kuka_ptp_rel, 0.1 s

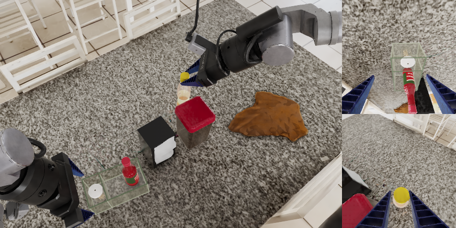R joints -59 -53 66 -85 -66 24 -85, 531 -88 171, 54 54 -64, 70 -71 0, 37. L joints -43 58 -37 -70 85 79 -1, 394 302 123, -4 -24 -97, 99 -17 0, 102. Camera 121 230 770, 46 -30 -84, -55 -83 0

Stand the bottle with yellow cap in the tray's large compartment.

R: PTP_REL {A1 -0.09, A2 -0.05, A3 0.07, A4 0.12, A5 -0.98, A6 -0.19, A7 -0.78}
R: GRIP(13.5)
L: PTP_REL {A1 1.59, A2 1.83, A3 0.78, A4 -2.07, A5 0.86, A6 -0.05, A7 0.00}
L: GRIP(103.4)
